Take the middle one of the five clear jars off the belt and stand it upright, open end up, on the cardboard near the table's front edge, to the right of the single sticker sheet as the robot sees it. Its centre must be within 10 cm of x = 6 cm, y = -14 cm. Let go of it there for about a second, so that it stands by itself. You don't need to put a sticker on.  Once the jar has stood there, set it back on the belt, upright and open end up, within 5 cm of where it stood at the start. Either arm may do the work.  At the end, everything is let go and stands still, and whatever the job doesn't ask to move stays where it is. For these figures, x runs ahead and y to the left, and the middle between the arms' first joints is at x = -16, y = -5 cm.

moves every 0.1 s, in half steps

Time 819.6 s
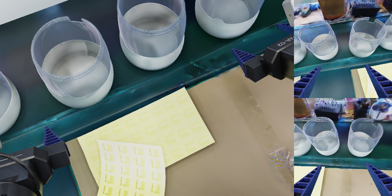C569 R551637338458559569586500551104e601631244 L445637289474559577595502530103e482632189

L499500526496500498460
L498500550495500497460
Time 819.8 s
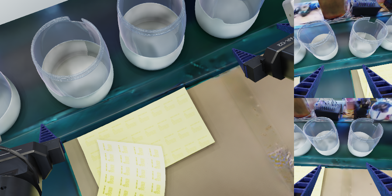C569 R551637338458559569586500551104e601631244 L445637293475560576595502530079e480631192

L499498568493502497460e442480557
L498502570491502496463e431472558
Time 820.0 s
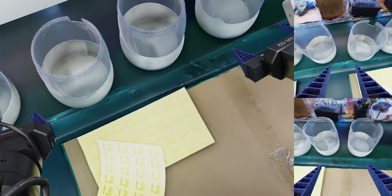C569 R551637338458559569586500551104e601631244 L444637300476562574595501530049e475630198

L498502556494502499476
L499504557492502498491
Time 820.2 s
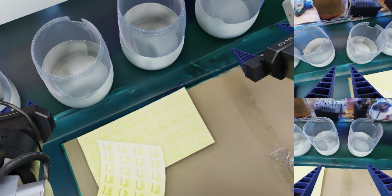C569 R551637338458559569586500551104e601631244 L444638305477564573596501529033e471627204

L497506567490500498500e464466563
L498502570493500497500e460462561
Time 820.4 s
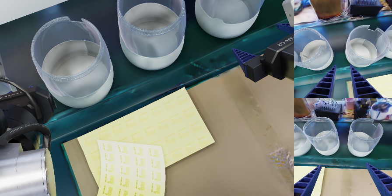C569 R551637338458559569586500551104e601631244 L444638313478567571596501529032e467624211

L497508567493502497500
L495510566493502497500
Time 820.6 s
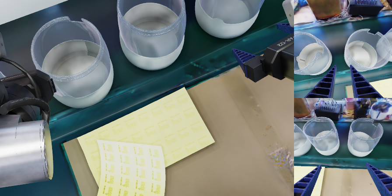C569 R551637338458559569586500551104e601631244 L443639319479569569596500529032e466620217

L497510558492500498500
L501508540495500497500
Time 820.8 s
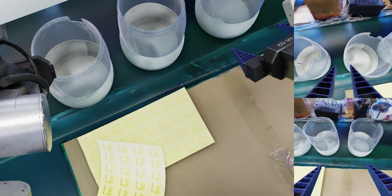C569 R551637338458559569586500551104e601631244 L443640325479571567596501529032e465617222

L502508532496500498500e484474525
L502510529496500498500e482474520
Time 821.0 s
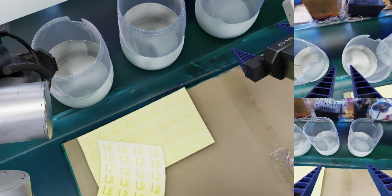C569 R551637338458559569586500551104e601631244 L443641328480572567596500529032e464615224

L497510525
L499508522496502498500
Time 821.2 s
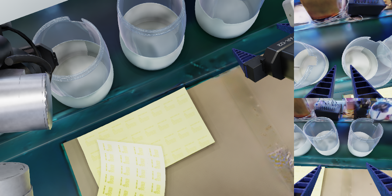C569 R551637338458559569586500551104e601631244 L443642330480573566596500529032e463613226

L499506517
L499502515
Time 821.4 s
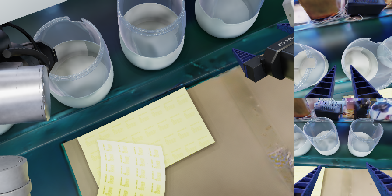C569 R551637338458559569586500551104e601631244 L443643332481573565596500528032e463612228

L501504512
L503502508
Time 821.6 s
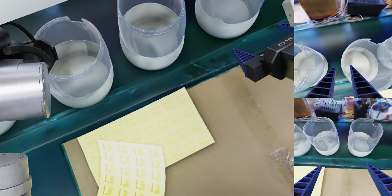C569 R551637338458559569586500551104e601631244 L443643333481573565596500528032e463611228

L500504509498500499500e490486506
L499504511e489484510
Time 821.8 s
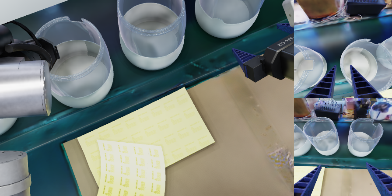C569 R551637338458559569586500551104e601631244 L443644334482574565596499528032e463610229

L498504510
L501504507
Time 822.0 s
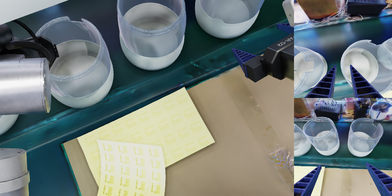C569 R551637338458559569586500551104e601631244 L443644335481574565596500528032e462609229

hold
hold
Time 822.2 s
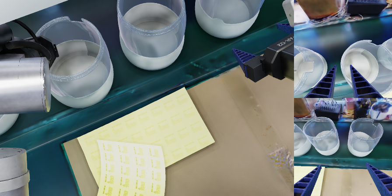C569 R551637338458559569586500551104e601631244 L443644335481574565596499528032e462609230

hold
hold
hold
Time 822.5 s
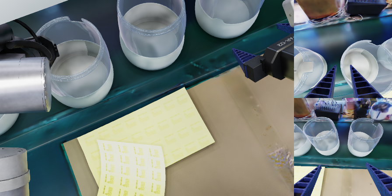C569 R551637338458559569586500551104e601631244 L443644335481574565596499528032e462609230

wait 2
L499516506
L499532515
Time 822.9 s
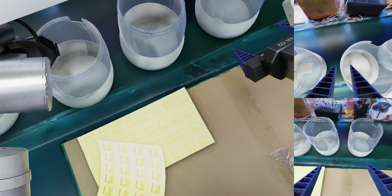C569 R551637338458559569586500551104e601631244 L443646336481574565596499528032e463609230

L498542514
L497536512
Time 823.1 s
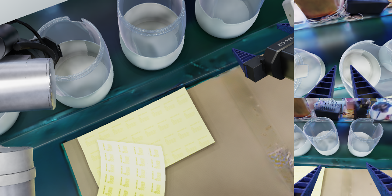C569 R551637338458559569586500551104e601631244 L443650338481574565596499528032e464609231

L496530509
L497524507
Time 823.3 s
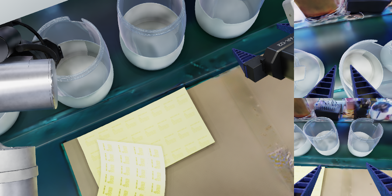C569 R551637338458559569586500551104e601631244 L442653339481574565596499528032e464609231

L497520505e493490506
L497516505e491490505
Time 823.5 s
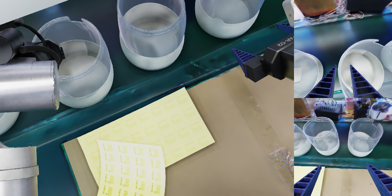C569 R551637338458559569586500551104e601631244 L443655339482574565596499528032e464609231

L494512504
L496510503
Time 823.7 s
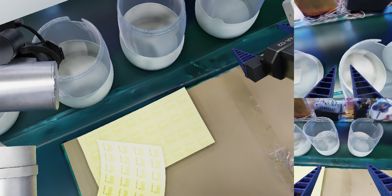C569 R551637338458559569586500551104e601631244 L442656340481574565596499528032e464608232

L497510501
L499510502
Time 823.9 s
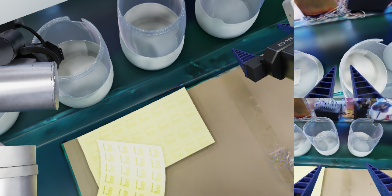C569 R551637338458559569586500551104e601631244 L441657340481574565596499529032e464608232

L501512503
L501506503
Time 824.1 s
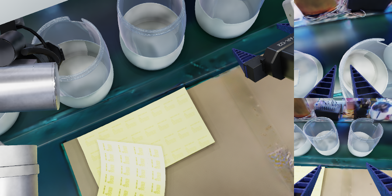C569 R551637338458559569586500551104e601631244 L442658340481574565596499529032e464608232

hold
hold
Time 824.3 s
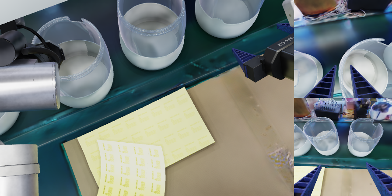C569 R551637338458559569586500551104e601631244 L442658341481574565596499528032e464608232

hold
hold
L498500499497500501468
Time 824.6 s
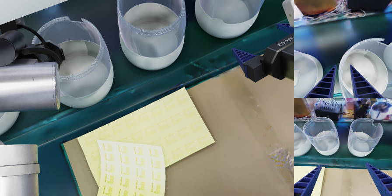C569 R551637338458559569586500551104e601631244 L442658341481574565596499528032e464608232

L498500499497500501468
L500500500500500500483
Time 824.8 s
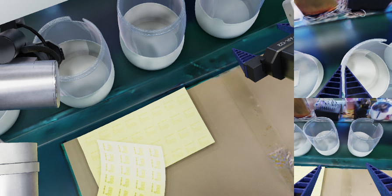C569 R551637338458559569586500551104e601631244 L441658341481574564596500528007e464608233

L501502498500500500494
L501502498500500500494
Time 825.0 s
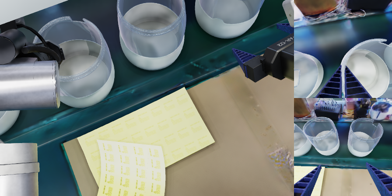C569 R551637338458559569586500551104e601631244 L441658341481574564596500528007e464608233

L501502498500500500494
hold
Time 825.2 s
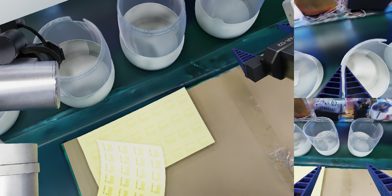C569 R551637338458559569586500551104e601631244 L442658341481574564596500528007e464608233

hold
L501488498
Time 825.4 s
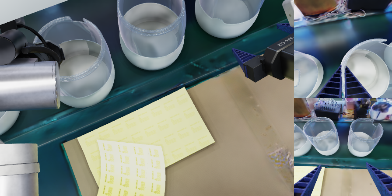C569 R551637338458559569586500551104e601631244 L442658340481574564596500528007e464608233

L501474498
L511446490
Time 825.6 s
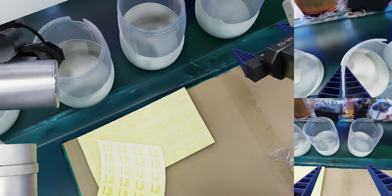C569 R551637338458559569586500551104e601631244 L442655339481575563596500528007e463608232

L519422483
L513442495
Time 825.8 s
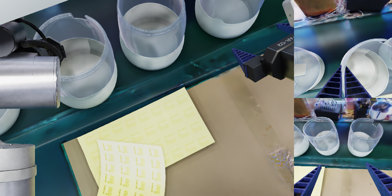C569 R551637338458559569586500551104e601631244 L444649337481575563596500528007e462608231

L501476503
L497492501
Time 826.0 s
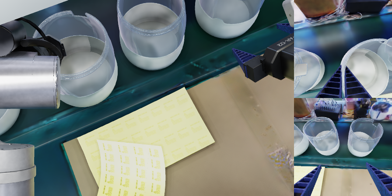C569 R551637338458559569586500551104e601631244 L445648337481575564596500528007e462608231

L498490504
L497490505
L497490505
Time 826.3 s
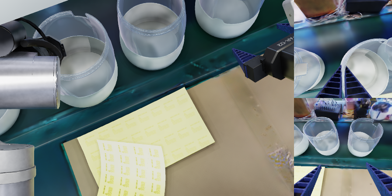C569 R551637338458559569586500551104e601631244 L445648337481575564596500528007e462608231

L498490504
L498494504
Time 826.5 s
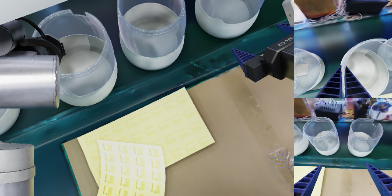C569 R551637338458559569586500551104e601631244 L444647337481575564596500528007e462608231

L499496502
hold
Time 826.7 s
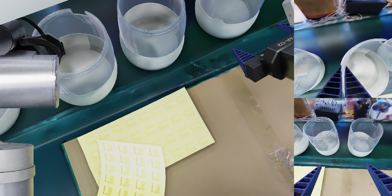C569 R551637338458559569586500551104e601631244 L444647337481574564596500528007e462608231

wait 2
L517498482500504500494
L536496466500510500494
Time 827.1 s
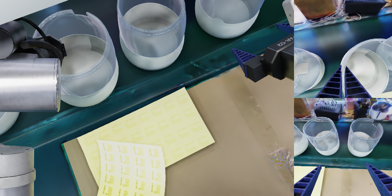C569 R551637338458559569586500551104e601631244 L446646335482574565596500526007e462609229

L552500456498514499494
L557498454498518499494
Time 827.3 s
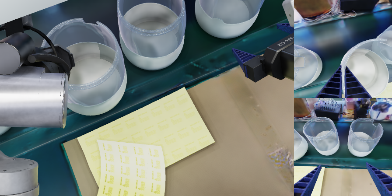C569 R551637338458559569586500551104e601631244 L452646331486574565598500521007e461612225

L553498459500518500494
L551502458500518500494
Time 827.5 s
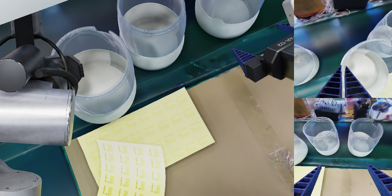C569 R551637338458559569586500551104e601631244 L457645327490574566599500515007e461614222

L558504457498522499494
L563504457498524499494
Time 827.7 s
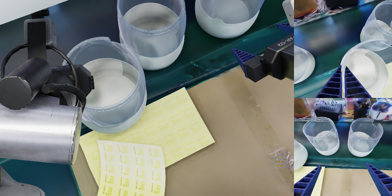C569 R551637338458559569586500551104e601631244 L463645322496574567600500507007e461616219

L540504472500514500494
L541506473500516500494
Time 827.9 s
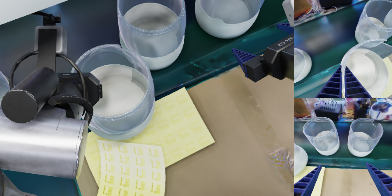C569 R551637338458559569586500551104e601631244 L467645320499574567600500501007e461617216

L554506466500522500494
L563506461498524499494
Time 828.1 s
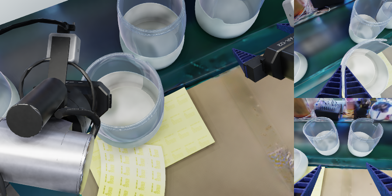C569 R551637338458559569586500551104e601631244 L473645316505574567600500493007e460618214

L562506463497524501494
L564504462500526500494
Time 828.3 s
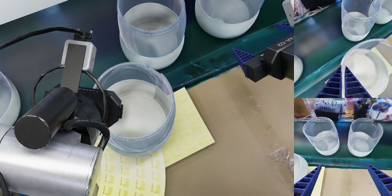C569 R551637338458559569586500551104e601631244 L479645313511574566599500484007e460619212

L561504465498526499494
L560504466498524499494
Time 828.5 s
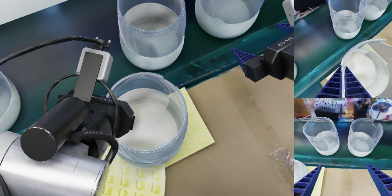C569 R551637338458559569586500551104e601631244 L485645310517574565597500475007e460620210

L565504465500524500494
L568508464498526499494
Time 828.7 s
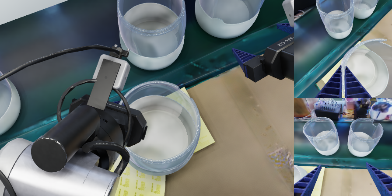C569 R551637338458559569586500551104e601631244 L492645306523574563594500467007e460620209

L566506463498524499494
L565504465500522500494
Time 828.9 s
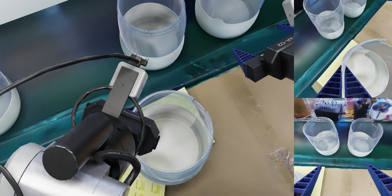C569 R551637338458559569586500551104e601631244 L498645303527574561591500459007e461621208

L571506463498524499494
L547504476498516499494
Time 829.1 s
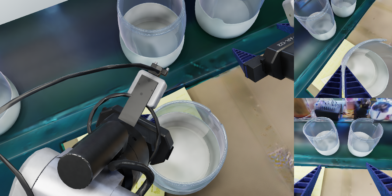C569 R551637338458559569586500551104e601631244 L504645300532574559588500452007e461621208

L547504476498514499494
L559506468498516499494
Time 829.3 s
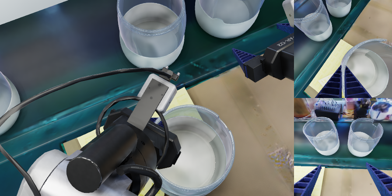C569 R551637338458559569586500551104e601631244 L509645298535574557586500448007e462622208

L573506462498520499494
L545506475500514500494
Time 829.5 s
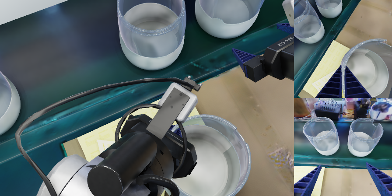C569 R551637338458559569586500551104e601631244 L515645295538574555582500443007e463622208

L544512477500512500494
L557518469498512499494
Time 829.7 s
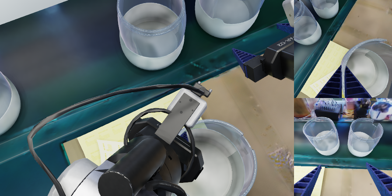C569 R551637338458559569586500551104e601631244 L519647293540574554580501440007e464623207

L567518465498514499494
L547512476498510499494
